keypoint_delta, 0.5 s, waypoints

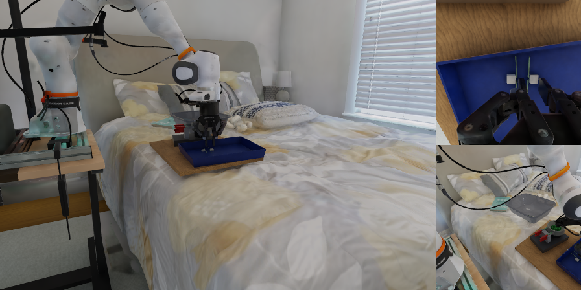R -31 277 1095, 1 100 1, 98 -2 21, 25. Camera 344, 0 25 97, 100 0 0

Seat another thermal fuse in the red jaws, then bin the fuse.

R506521501505500503496500501
